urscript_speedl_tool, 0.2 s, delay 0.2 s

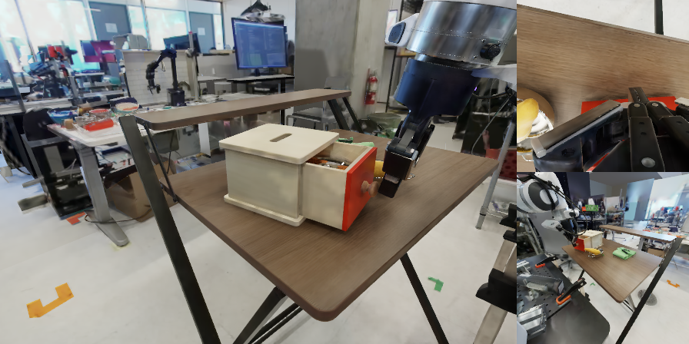R 177 173 347, -17 98 13, -61 0 -79, 0. Camera 235, -1 38 92, 100 3 0

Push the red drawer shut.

speedl(in_tool([-0.046, 0.001, 0.011, 0.00, 0.00, 0.00]), a=5)
rq_move(255)
